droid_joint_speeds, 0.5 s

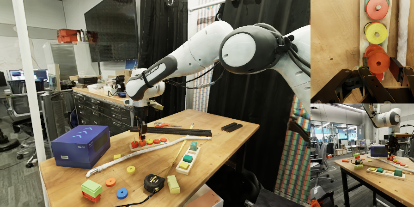R joints 0 34 2 -85 1 119 -63, 708 27 67, 0 1 -100, -90 43 0, 36. Camera 115 474 432, 71 -66 -25, -68 -73 -3

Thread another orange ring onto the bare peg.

[0.00, 0.00, 0.00, 0.00, 0.00, 0.00, 0.00, 1.00]
